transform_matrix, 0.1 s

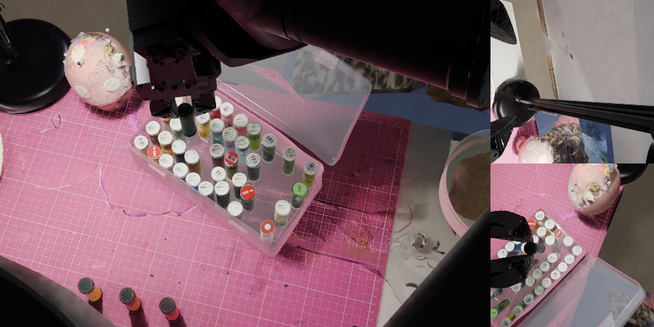R 390 -36 130, 12 5 -99, 35 -94 0, 16. L 376 337 235, 78 -22 -59, -27 -96 0, 92. Camera 40 -198 865, 37 10 -92, 22 -98 -1
right matrix: 0.930 0.346 0.123 0.390 0.343 -0.938 0.046 -0.036 0.131 -0.001 -0.991 0.130; gripper: 0.016
left matrix: 0.570 -0.267 0.778 0.376 -0.157 -0.964 -0.216 0.337 0.807 0.001 -0.591 0.235; gripper: 0.092

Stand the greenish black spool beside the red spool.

right matrix: 0.929 0.348 0.128 0.391 0.345 -0.937 0.049 -0.036 0.137 -0.001 -0.991 0.148; gripper: 0.009
